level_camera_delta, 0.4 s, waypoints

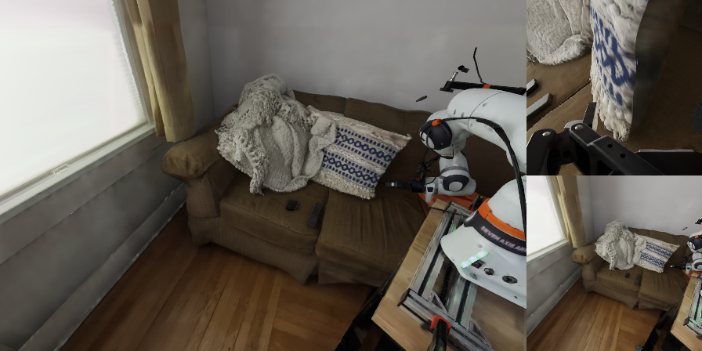R 715 692 886, -82 37 43, 57 52 63, 88. Camera 795, 4 60 80, 100 -6 0

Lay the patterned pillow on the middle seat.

R436533534499500498500
